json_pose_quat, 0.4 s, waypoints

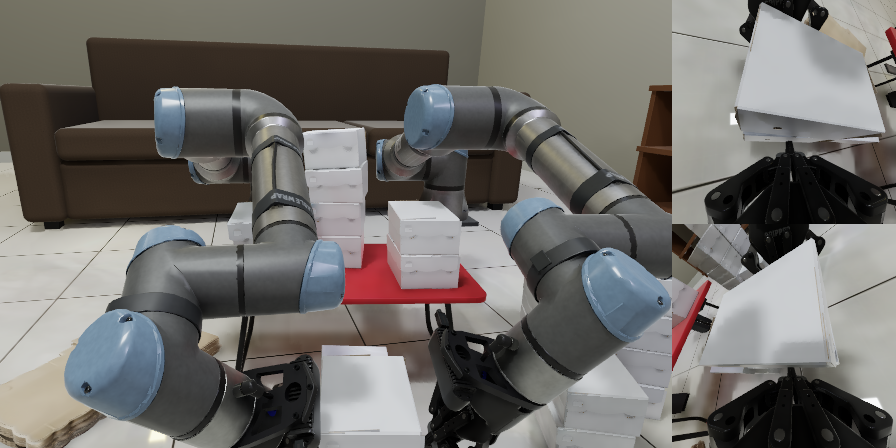R 764 -182 143, -39 56 -73, 86 -5 -50, 0. L 774 -44 148, -32 -44 -84, -94 5 34, 1. Camera 1203 -216 569, -95 12 -28, 12 99 1
{"right": {"position": [0.764, -0.182, 0.143], "rotation": [0.366, -0.725, -0.583, -0.026], "gripper": 0.000}, "left": {"position": [0.774, -0.044, 0.148], "rotation": [0.282, 0.689, -0.667, 0.038], "gripper": 0.001}}

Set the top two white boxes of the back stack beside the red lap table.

{"right": {"position": [0.763, -0.180, 0.109], "rotation": [0.369, -0.727, -0.578, -0.032], "gripper": 0.001}, "left": {"position": [0.772, -0.048, 0.112], "rotation": [0.284, 0.684, -0.671, 0.033], "gripper": 0.000}}
